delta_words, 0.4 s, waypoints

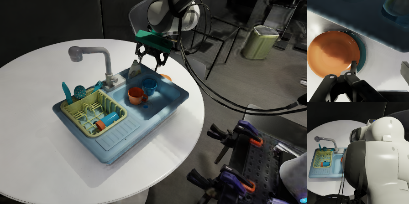R 24 482 710, -17 99 -2, -94 -16 30, 68. Camera 547, 7 70 71, 99 -10 0

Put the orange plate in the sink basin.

R right 8 near 6 tipnear 1 tipright 1 close 1
